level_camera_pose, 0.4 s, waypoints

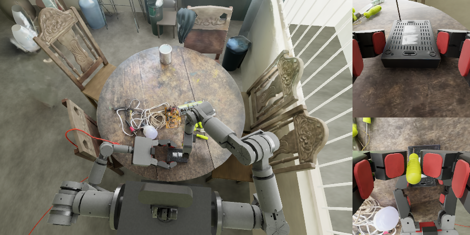R 76 1201 331, 0 100 -1, -9 -1 -100, 2. L 6 1293 294, 91 42 -1, -4 6 -100, 74. Camera 1317, 1 91 41, 100 -1 0
R519800333500600499491499400002 L501823324591542499496506400074

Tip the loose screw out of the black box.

R519801333500600500491500400000 L501824324591542499496506400062
